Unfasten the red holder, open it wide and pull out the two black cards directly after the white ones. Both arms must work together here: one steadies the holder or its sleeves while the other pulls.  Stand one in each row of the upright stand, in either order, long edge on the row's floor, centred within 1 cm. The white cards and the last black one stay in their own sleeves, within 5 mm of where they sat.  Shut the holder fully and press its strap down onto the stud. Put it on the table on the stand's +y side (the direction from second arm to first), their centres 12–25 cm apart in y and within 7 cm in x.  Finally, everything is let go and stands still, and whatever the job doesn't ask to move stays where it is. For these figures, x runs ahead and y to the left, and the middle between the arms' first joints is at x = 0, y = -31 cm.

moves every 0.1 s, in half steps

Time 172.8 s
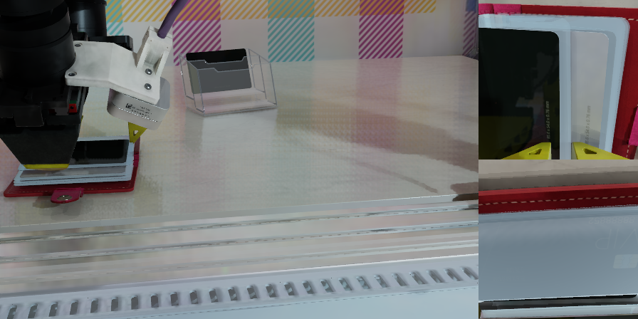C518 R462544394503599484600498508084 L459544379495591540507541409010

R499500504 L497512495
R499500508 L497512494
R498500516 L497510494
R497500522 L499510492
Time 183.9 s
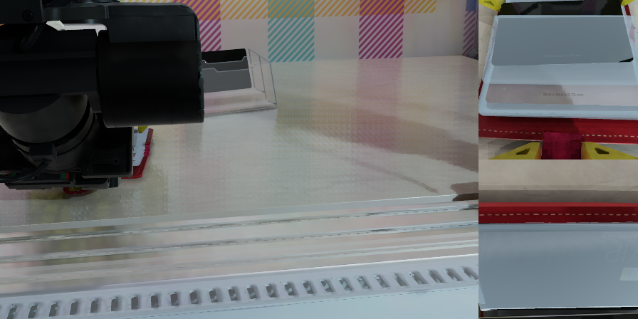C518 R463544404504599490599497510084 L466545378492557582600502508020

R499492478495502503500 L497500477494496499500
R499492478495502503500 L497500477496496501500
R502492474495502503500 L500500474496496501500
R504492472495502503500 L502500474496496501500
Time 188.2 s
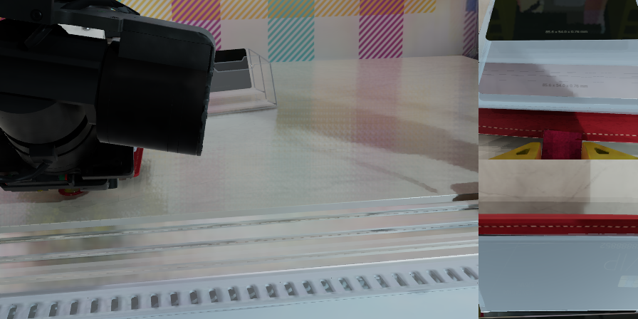C518 R463539401504599486599498512084 L466544374489557582599502512020

R493522594530506502500 L501506494
R493522592530506504500 L501506494
R493522590528506504500 L501508494
R493522590528506504500 L501508494
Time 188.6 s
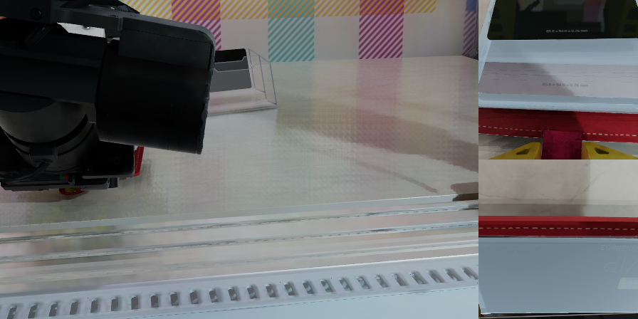C518 R463539402504599487599498512084 L466544374489557582599502512020

R491522590528506504500 L501508494
R491522590528506504500 L501508494
R493522568520504503500
R494528517508498497500 L499496506
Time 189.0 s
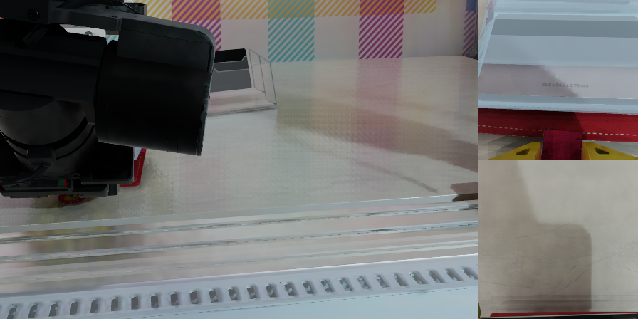C518 R462538419497600502600503505084 L466545373490560579599503511020

R500536474497494492500 L499496506
R496532453491490491500 L499496506
R500520460491494493500 L499496504
R507512477491498495500 L499498504
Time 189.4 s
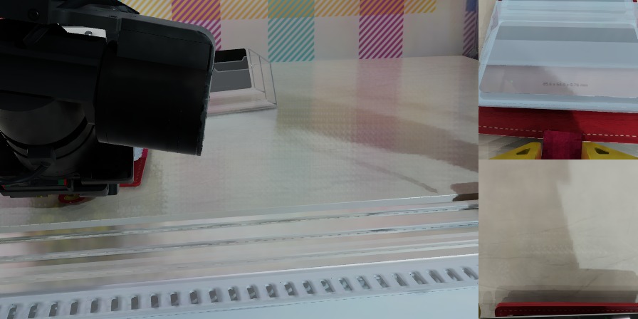C518 R460541415500600503600500509084 L466545373490560579599503511020

R514506490493502495500 L499498504
R513500494492502497500 L499498504
R513500494494502497500 L499498504
R511500495494502497500
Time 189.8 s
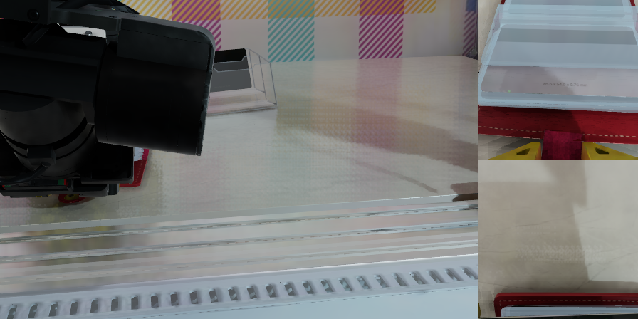C518 R461543414501600500600499510084 L466545373490560579599503511020

R510496499
R506492501
R501492504
R499492504
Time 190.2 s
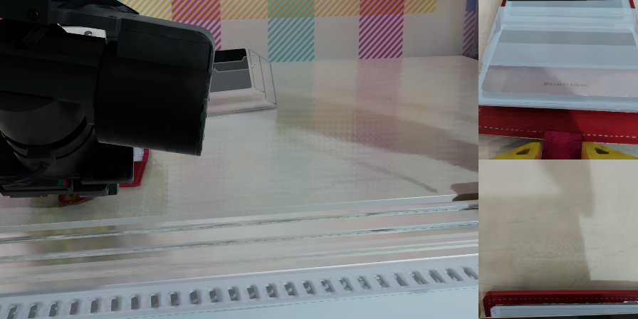C518 R462543413502600499600498509084 L466545373490560579599503511020

R497492504
R498492502
R495492503
R495492503
R495492503
R495492503
R495480503
R496466501
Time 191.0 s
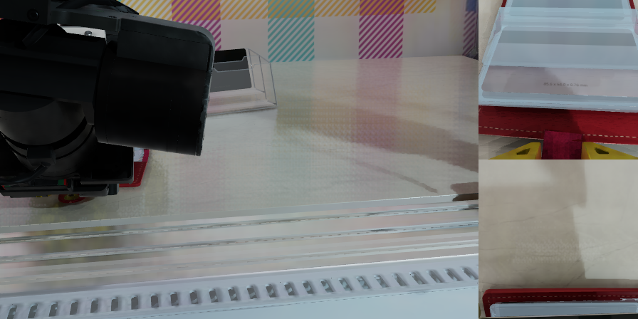C518 R462541413502600499600499509084 L466545373490560580599503511020

R510444514512496504500
R531438523520492503500
R558432536532488504500
R554412558544484514500
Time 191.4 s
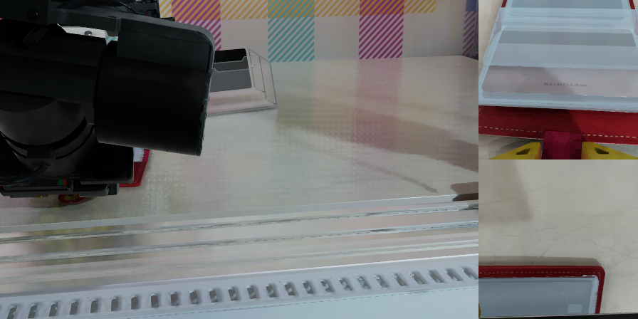C518 R470535414505600503599495512084 L466545373490560580599503511020

R546402575557480524500
R538406586563476527500
R540418586565476525500
R540422588565476523500
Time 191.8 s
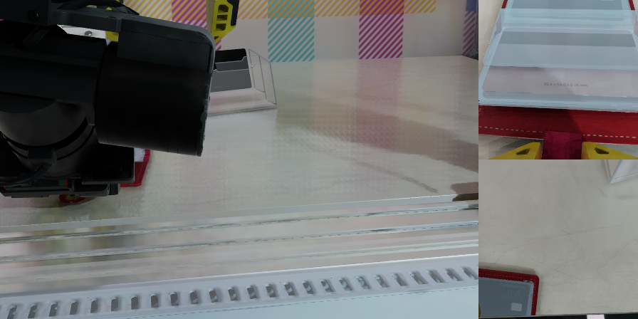C518 R482523421495597524598500521084 L466545373490559580599502511020

R540436590565476523500
R538446592567476524500
R516458573554482520500
R508460570552482519500
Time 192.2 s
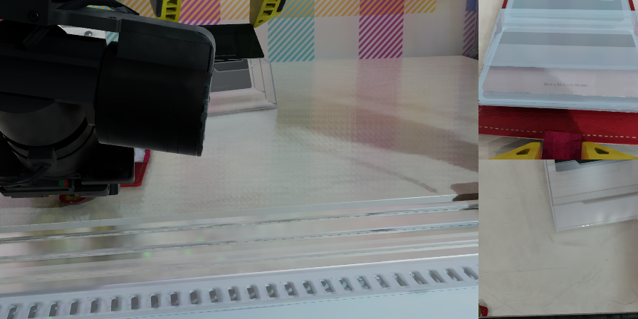C518 R492520429487589543595500530084 L466545373490559580599502511020

R501458565552482521500
R514460560550484519500
R505454553542490518500
R495450552540490520500
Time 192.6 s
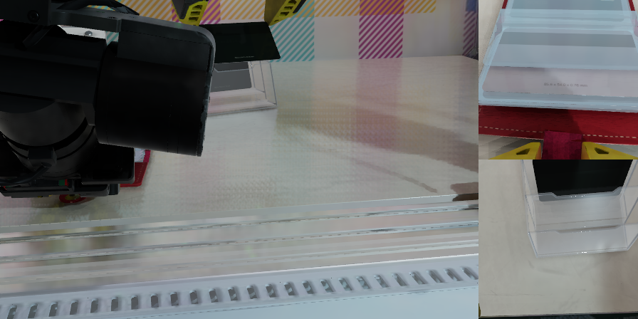C518 R497520434480582553593500537084 L466545373490559580599502511020

R494454546538490517500
R502460541534492515500
R501460538532494515500
R497458536530494516500
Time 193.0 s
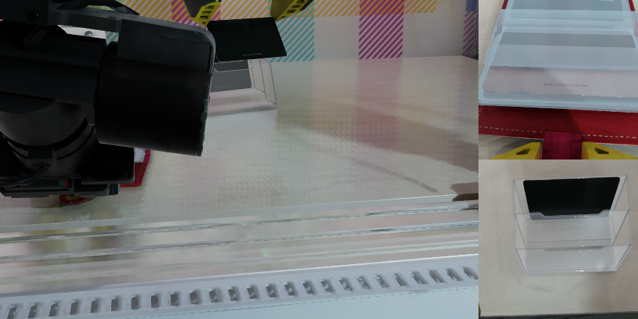C518 R499519438476577559592498540084 L466545373490559580599502511020

R495458534530494516500
R498458532528494516500
R496458530528494516500
R490460525524496515500
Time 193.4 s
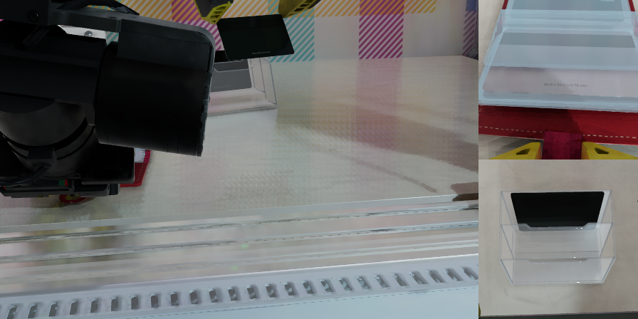C518 R502519440474573563591497542084 L466545373490559580599502511020

R485462520520496515500
R482462516518496515500
R484464514516496512500
R486466512514498512500
